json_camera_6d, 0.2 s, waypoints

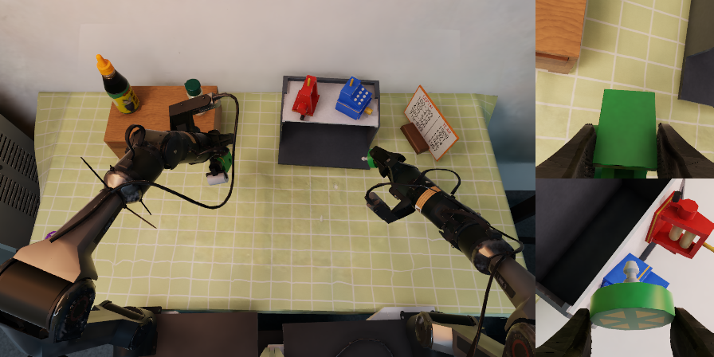R 240 -43 760, -42 -60 68, -59 -39 -70, 42. L -116 -68 774, 27 -8 96, 93 -22 -28, 31. Camera 861, -1 -40 -91
{"right": {"position": [0.240, -0.043, 0.760], "rotation": [-0.689, 0.700, 0.188, -0.592, -0.393, -0.704], "gripper": 0.042}, "left": {"position": [-0.116, -0.068, 0.774], "rotation": [-0.237, -0.971, -0.014, 0.935, -0.224, -0.276], "gripper": 0.031}}

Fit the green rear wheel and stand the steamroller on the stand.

{"right": {"position": [0.198, -0.031, 0.748], "rotation": [-0.584, 0.799, 0.145, -0.565, -0.271, -0.779], "gripper": 0.000}, "left": {"position": [-0.073, -0.056, 0.770], "rotation": [-0.233, -0.969, 0.081, 0.911, -0.247, -0.329], "gripper": 0.000}}
